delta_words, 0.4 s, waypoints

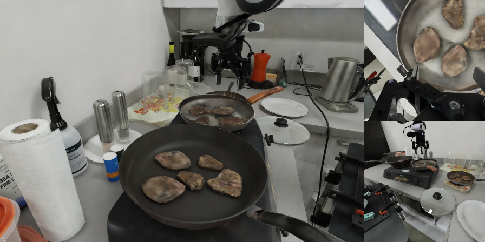R 156 229 655, 7 100 -2, -60 6 80, 87. Camera 481, 0 48 88, 100 -1 0

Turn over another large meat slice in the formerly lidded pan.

R left 1 up 4 away 19 tipaway 13 ccw 5 tipright 10 open 1
